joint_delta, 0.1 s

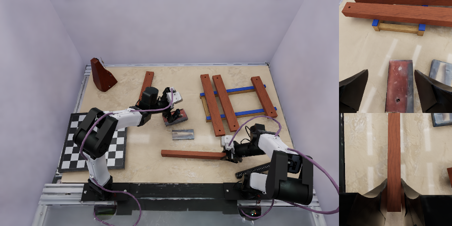R joints -11 72 25 -50 -54 -101, 149 -215 43, 8 81 -59, 100 -8 2, 20. L joints -32 107 57 22 30 25, 380 -13 101, 39 -83 -40, -92 -36 -15, 86. Camera -159 -1 963, 51 2 -86, 0 -100 -3

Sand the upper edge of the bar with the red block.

R494522482542489488480 L504531505493532480501
